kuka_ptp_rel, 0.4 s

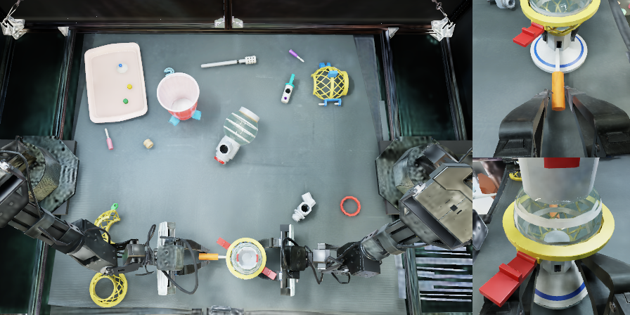R joints 42 29 43 50 -64 -15, -195 -46 35, 2 97 -26, 100 -2 0, 32. L joints -41 22 41 -60 -44 27, -191 51 30, 3 -87 -49, -100 -4 1, 13. Camera -207 -15 934, 27 -1 -96, 0 -100 1

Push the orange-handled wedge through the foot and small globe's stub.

R: GRIP(0.0)
L: PTP_REL {A1 0.01, A2 0.02, A3 -0.09, A4 0.03, A5 0.00, A6 -0.02}
L: GRIP(0.0)
